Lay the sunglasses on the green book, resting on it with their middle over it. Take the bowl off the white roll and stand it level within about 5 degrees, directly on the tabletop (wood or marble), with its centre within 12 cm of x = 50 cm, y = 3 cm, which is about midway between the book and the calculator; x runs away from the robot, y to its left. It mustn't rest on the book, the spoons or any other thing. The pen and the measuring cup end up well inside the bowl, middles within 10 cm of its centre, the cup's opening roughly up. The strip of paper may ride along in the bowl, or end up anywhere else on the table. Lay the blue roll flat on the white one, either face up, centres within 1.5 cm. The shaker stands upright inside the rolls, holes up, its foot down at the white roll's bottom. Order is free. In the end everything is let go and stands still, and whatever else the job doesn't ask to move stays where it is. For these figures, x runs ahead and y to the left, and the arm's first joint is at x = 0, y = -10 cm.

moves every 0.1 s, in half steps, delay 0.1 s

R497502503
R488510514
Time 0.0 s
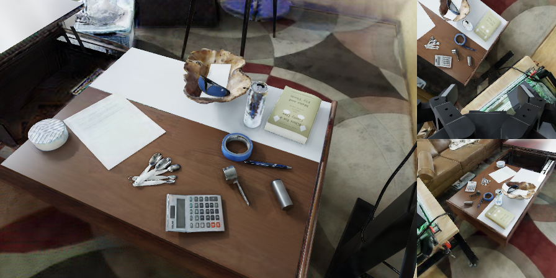C549 R589469374499600501598500521085

R472522528
R453538546
R432558563
R412582578
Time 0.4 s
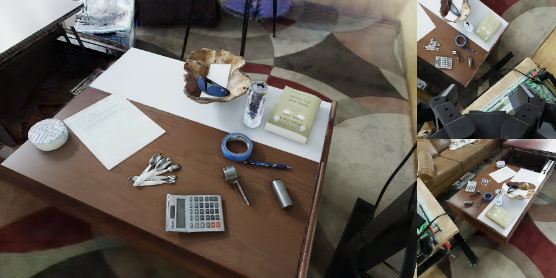C549 R586472378499600501598501521085

R392606590
R374634596500498500500
R360664596
R347694591
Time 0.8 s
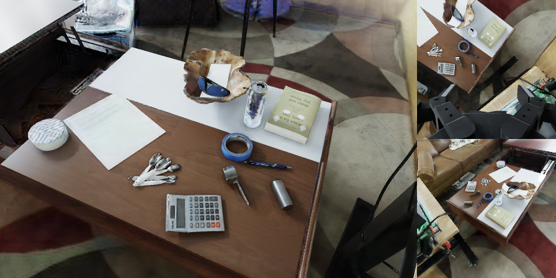C549 R572485390499600501598501521085

R380658566
R376680555
R374708542498498500500
R364748531
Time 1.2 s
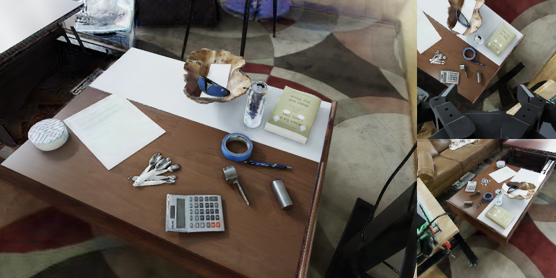C549 R556506398499600501598501522085

R392706518
R392734501
R400758480500498500500
R423710478
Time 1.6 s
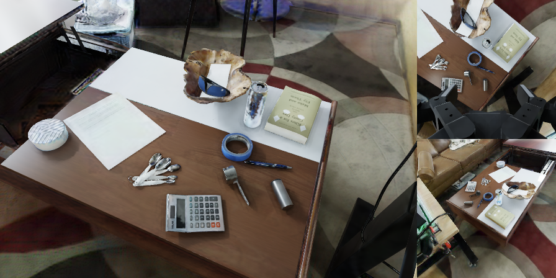C549 R542534401499600500597501522085

R426742460
R435766438500496498500
R452716446
R464744425
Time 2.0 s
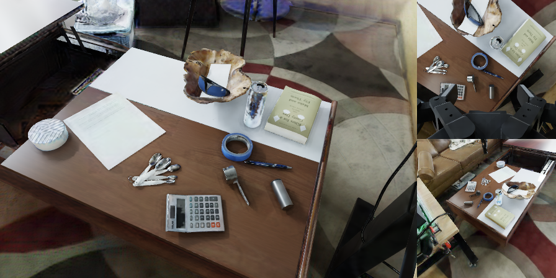C549 R533563396499600501597501523085

R479762406
R488710418
R503730400
R522740384
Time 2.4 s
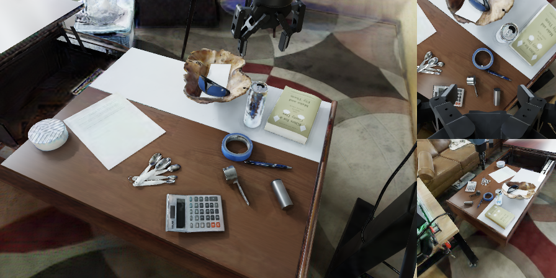C549 R530591387500600501597500524085

R522690405
R539702388498498500500
R554704380
R571710368
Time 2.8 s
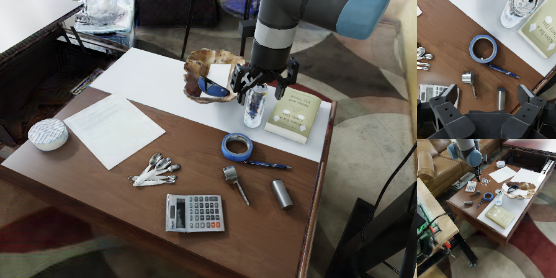C549 R533616375500600501597500525085

R561664392
R570656390
R575642393
R581634395
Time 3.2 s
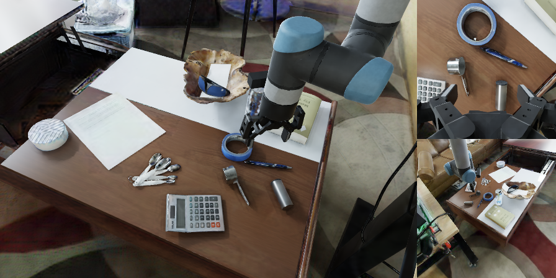C549 R541636361500600500597500525085

R581622401
R573600418
R558572436
R538546458
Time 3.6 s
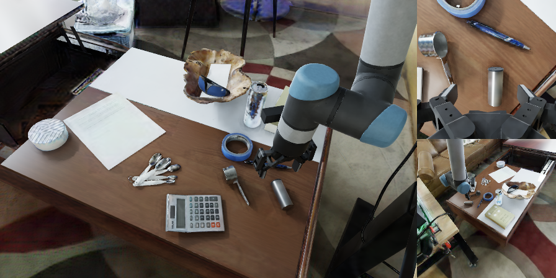C549 R549650350500600500597500525085

R523526473
R514514485
R508508492
R506504493
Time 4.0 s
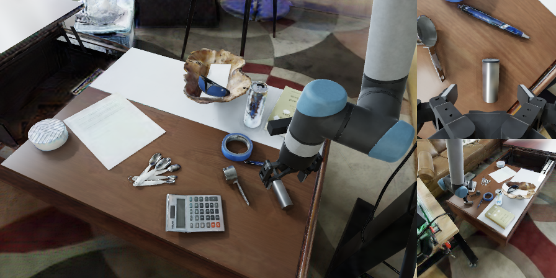C549 R552653348500600500597500525085

R505502495
R503502495
R503500497
hold
hold
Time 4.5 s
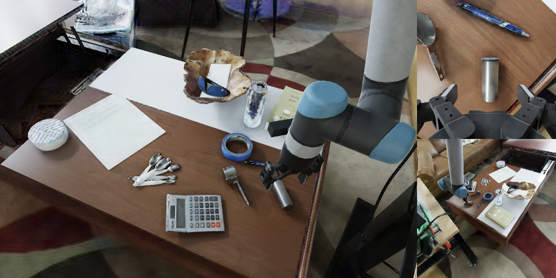C549 R552654347500600500597500525085

hold
hold
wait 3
R500500502500498500467
R500500502500498500467
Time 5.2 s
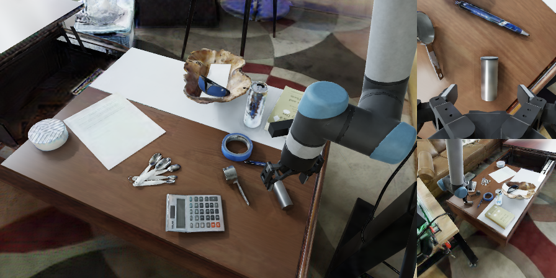C549 R552654347500600500597500525085

R500500502500498500467
hold
R498500501500500500479
R498500501500500500493
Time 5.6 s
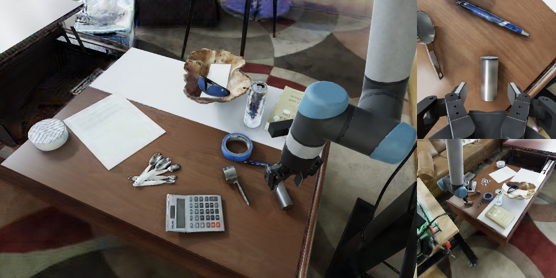C549 R552654347500600500597500526052

hold
hold
R500526502
R504576499
R509600498
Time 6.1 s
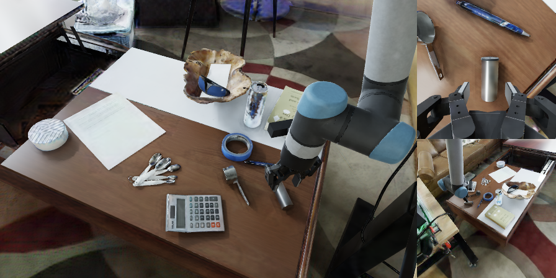C549 R552655347500600500597500526052

R511590497
R509566496
R509540498
R507522498
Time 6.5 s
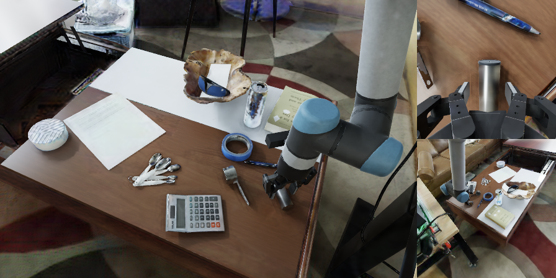C549 R553665347500600500597500526052

R505512497
R505506497
R502504499
hold
